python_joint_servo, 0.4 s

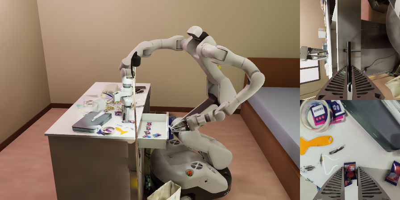R joints 40 -4 -115 -51 165 -47 -53, 559 17 124, 9 3 -100, 15 -99 -1, 38. L joints 119 26 -1 -120 83 -7 20, 250 159 62, 84 -39 -37, -34 16 -93, 9. Camera 985 1683 896, -33 -88 -34, -94 35 0
right.servo_j([0.698, -0.075, -2.006, -0.892, 2.877, -0.827, -0.928])
right.gripper.move(0.038)
left.servo_j([2.083, 0.447, -0.011, -2.087, 1.457, -0.116, 0.341])
left.gripper.move(0.009)

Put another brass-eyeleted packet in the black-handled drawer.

right.servo_j([0.698, -0.076, -2.006, -0.896, 2.874, -0.829, -0.923])
right.gripper.move(0.037)
left.gripper.move(0.006)
